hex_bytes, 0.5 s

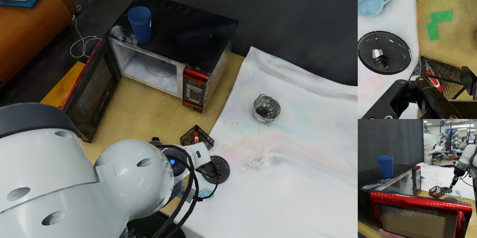R 30 849 262, 13 95 30, -90 -1 44, 51. Camera 966, 0 89 46, 100 0 0

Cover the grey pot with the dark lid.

6DF5A886486499D969701
